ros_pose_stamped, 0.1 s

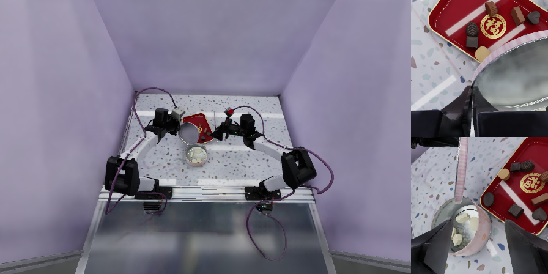R 302 -26 178, 36 90 -25, 79 -43 -43, 61. L 344 181 144, 64 -45 -62, -58 -82 0, 3. Camera -177 48 959, 49 -3 -87, 0 -100 3
right_pose: {position: {x: 0.3024, y: -0.0257, z: 0.1781}, orientation: {x: -0.738, y: -0.283, z: -0.415, w: 0.451}}
right_gripper: {position: 0.0610}
left_pose: {position: {x: 0.3438, y: 0.1810, z: 0.1441}, orientation: {x: 0.859, y: -0.273, z: 0.413, w: 0.133}}
left_gripper: {position: 0.0027}

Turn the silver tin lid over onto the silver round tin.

right_pose: {position: {x: 0.3065, y: -0.0040, z: 0.1873}, orientation: {x: -0.720, y: -0.291, z: -0.419, w: 0.472}}
right_gripper: {position: 0.0597}
left_pose: {position: {x: 0.3572, y: 0.1515, z: 0.1801}, orientation: {x: 0.824, y: -0.204, z: 0.507, w: 0.147}}
left_gripper: {position: 0.0000}
